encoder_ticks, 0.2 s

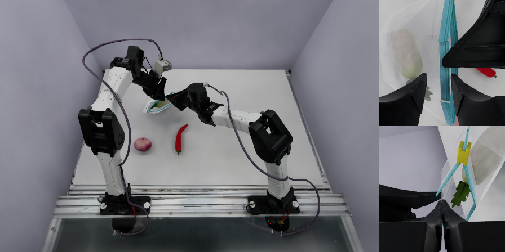R joints 42 120 85 16 2 92, 441 131 173, 72 61 -34, -27 -20 -94, 1. L joints -8 117 114 -63 35 34, 438 166 179, 24 -61 -75, -79 -57 21, 36. Camera -117 43 856, 50 0 -86, -1 -100 0
2523,3412,3010,2230,2071,3092,1,1960,3378,3341,1329,2447,2440,36

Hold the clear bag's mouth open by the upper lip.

2524,3413,3012,2231,2074,3090,0,1955,3352,3304,1363,2444,2435,31
